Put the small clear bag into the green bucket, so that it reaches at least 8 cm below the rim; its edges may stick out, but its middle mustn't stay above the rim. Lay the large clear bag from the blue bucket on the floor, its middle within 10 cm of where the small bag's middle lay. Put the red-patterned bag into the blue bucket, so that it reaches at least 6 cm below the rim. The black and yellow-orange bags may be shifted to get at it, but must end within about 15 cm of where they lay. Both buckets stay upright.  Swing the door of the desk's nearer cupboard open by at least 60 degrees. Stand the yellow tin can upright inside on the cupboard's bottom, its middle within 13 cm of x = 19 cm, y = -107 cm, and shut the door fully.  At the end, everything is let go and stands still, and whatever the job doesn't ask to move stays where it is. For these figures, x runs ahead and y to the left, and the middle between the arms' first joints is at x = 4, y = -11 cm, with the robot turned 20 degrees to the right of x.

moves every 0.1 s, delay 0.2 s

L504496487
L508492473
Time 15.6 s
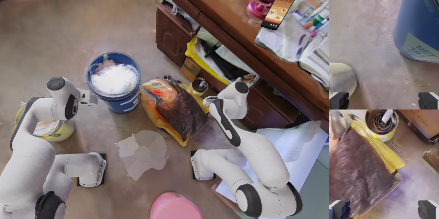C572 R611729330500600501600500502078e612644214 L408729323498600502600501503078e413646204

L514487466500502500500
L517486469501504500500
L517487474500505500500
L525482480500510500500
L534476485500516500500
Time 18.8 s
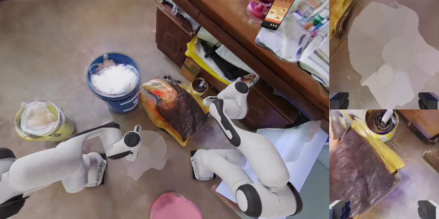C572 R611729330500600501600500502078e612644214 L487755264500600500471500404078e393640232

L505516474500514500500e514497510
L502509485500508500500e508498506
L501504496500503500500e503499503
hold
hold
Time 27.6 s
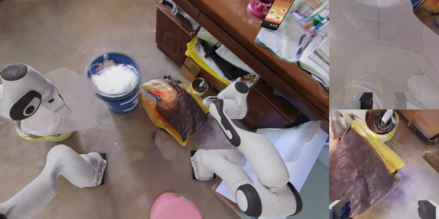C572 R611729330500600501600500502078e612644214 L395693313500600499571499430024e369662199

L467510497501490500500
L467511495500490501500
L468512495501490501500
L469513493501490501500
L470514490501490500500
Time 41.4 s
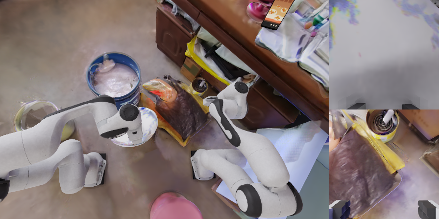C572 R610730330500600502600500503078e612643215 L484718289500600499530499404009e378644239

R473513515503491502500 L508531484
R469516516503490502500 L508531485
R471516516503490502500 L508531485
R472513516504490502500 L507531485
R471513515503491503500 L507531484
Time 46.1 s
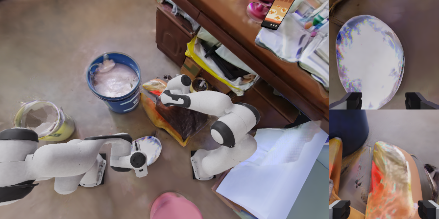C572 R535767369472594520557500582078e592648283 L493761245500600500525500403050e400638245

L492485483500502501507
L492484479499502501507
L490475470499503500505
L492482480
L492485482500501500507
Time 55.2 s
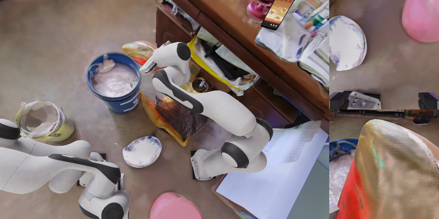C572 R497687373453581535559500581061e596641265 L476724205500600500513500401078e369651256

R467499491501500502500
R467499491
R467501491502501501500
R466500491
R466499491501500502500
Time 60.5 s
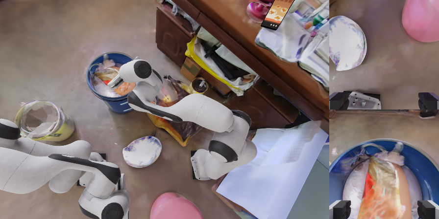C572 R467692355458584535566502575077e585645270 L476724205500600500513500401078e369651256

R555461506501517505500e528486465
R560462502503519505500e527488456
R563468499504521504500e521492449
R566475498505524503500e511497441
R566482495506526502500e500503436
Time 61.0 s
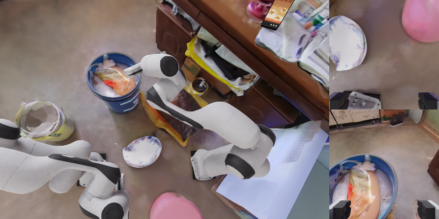C572 R497670360464578552587508548077e598639250 L476724205500600500513500401078e369651256

R564492492507527500500e488510435
R565505494507529498500e475517437
R567515497508531496500e462525442
R569523500509533495500e450533451
R573531502509534493500e440540461
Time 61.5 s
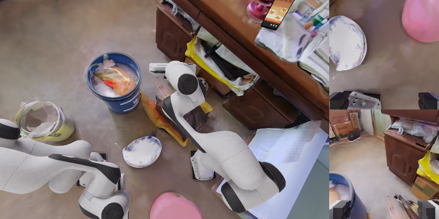C572 R529667359493570571600505504077e593643223 L476724205500600500513500401078e369651256

R579537503509535492500e434547474
R585539503510536491500e432551488
R589539500510535489500e433555501
R591536495509534489500e437557513
R592532490509533489500e444557523
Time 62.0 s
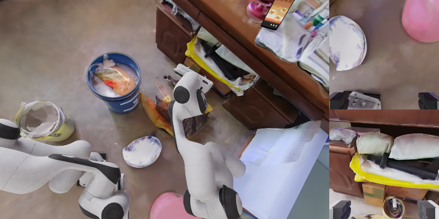C572 R572684360550555567582496443077e563665210 L476724205500600500513500401078e369651256

R590526483509531489500e452555530
R583521477508529489500e462551533
R574516473507525490500e471546533
R562511473506521491500e478540531
R549507476505517492500e485533526
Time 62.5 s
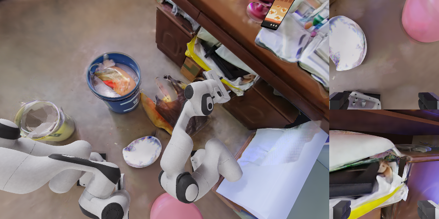C572 R623699350591530529531497405077e537693224 L476724205500600500513500401078e369651256

R534504481504512494500e491524519
R519503489502507497500e495513510
R506501495e499505502
hold
hold
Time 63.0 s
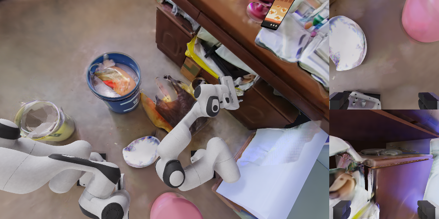C572 R639701342597521512512500401077e531704235 L476724205500600500513500401078e369651256

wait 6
R501500500
hold
R516500503
R530500505e500483525
R540500508e501478537
R538499509
R525499506
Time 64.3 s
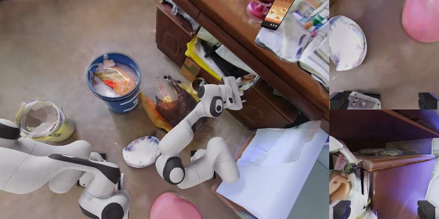C572 R649701343597521511512500401077e531702240 L476724205500600500513500401078e369651256

R517500504
R512501503
R514501502
R506501495
R497501489
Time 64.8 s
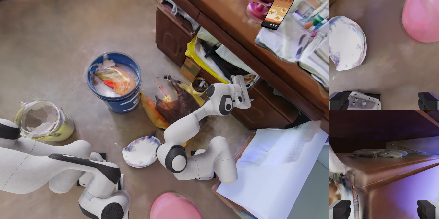C572 R659701344597521511512500401077e532697249 L476724205500600500513500401078e369651256

R484500481500499503500
R480500476500499505500
R480499472499499511500
R482498471497499515500
R484498471497498519500
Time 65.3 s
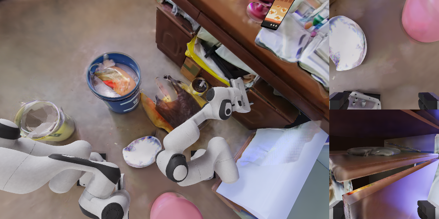C572 R653701335595528513513501401077e534695237 L476724205500600500513500401078e369651256

R486498472497497520500
R488499472496496519500
R490498472496496519500
R493498472496495519495
R494497472496495518495
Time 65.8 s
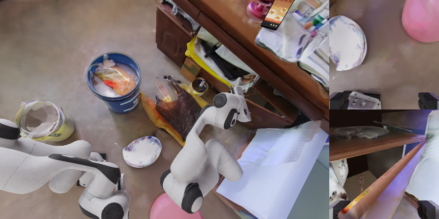C572 R645700321579559515518500402077e544688213 L476724205500600500513500401078e369651256

R496497471496494518491
R497498470495494517500
R500497467493494517491
R503497465492494516500e516496484
R506496465491493515491e515494488
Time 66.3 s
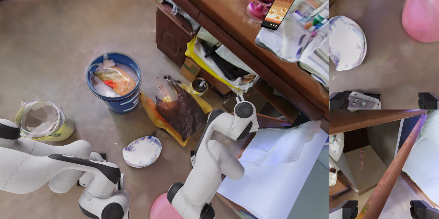C572 R643700305553583515529499404062e553686199 L476724205500600500513500401078e369651256

R507497465491493514491
R509498466489494511491
R512498466488494509500
R515498468489495506495
R516498469490496504500
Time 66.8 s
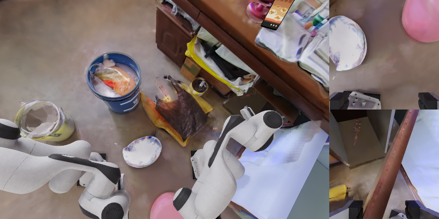C572 R645699289532595506542491410045e558684195 L476724205500600500513500401078e369651256

R515499472491496502500
R515500473491496502500
R510496485495498501500
R504491496
R497468504
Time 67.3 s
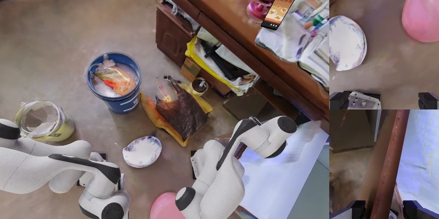C572 R652699275526596493551481416043e560681195 L476724205500600500513500401078e369651256

R494450506
R495461504
R499489501
R502508499
R502502499
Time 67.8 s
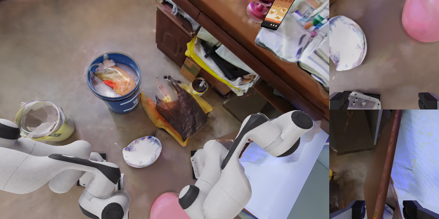C572 R650685276525597492551480416043e562675198 L476724205500600500513500401078e369651256

R502497499
R502499499
hold
hold
hold
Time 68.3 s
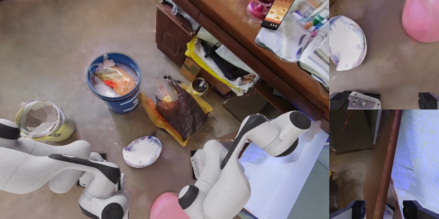C572 R651685276525596492551480416043e562675198 L476724205500600500513500401078e369651256

hold
R500500502e500499501
R501500507499502497500e500497503
R502501516499504494500e499494507
R502503524498506491500e499491510
R503506530499507489500e498489512
R502508536499507486500e498488515
R500511542500506484500e497488517
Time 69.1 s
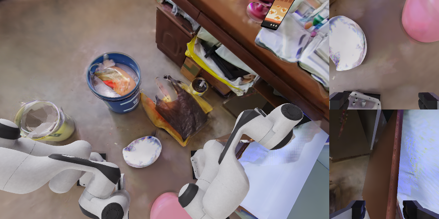C572 R652686285536592488540473413043e561672202 L476724205500600500513500401078e369651256

R497515547500505483500e498487519
R494520550502504483500e498486520
R490525552504503483500e499486521
R485530553506500484500e499488521
R480536553507498485500e499489521
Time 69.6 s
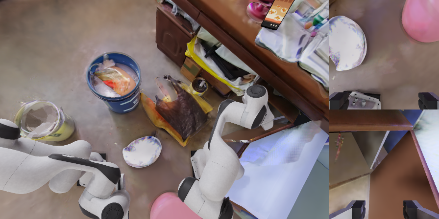C572 R650693307559580486525466409043e561666210 L476724205500600500513500401078e369651256

R475541551508496487500e499489521
R469546547509494489500e499490521
R464550541510493493500e500491519
R459553534510492496500e500492517
R457554528510491499500e501493517
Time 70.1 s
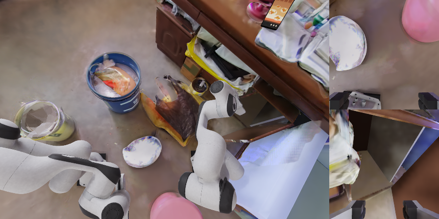C572 R635716335577564504525475406043e561660220 L476724205500600500513500401078e369651256

R456552521509491501500e500494515
R456550513508492503500e501495513
R457546507507492504500e501496511
R460542502506493505500e501496509
R466536498505494506500e501497508
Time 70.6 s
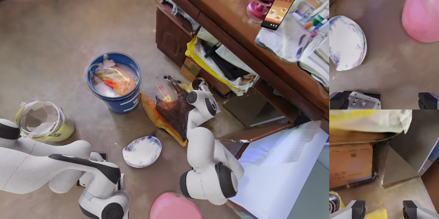C572 R613741345573564524540490409043e561657227 L476724205500600500513500401078e369651256

R472528497503495506500e501497507
R480520497502497504500e501498505
R489511498501499502500e500499503
R496504500e499500502
hold
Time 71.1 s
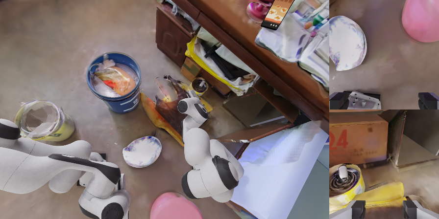C572 R598756343564568535548500412043e562655230 L476724205500600500513500401078e369651256

hold
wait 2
R500502502500500500496
R500504504
R503512515
R505519524e477513535
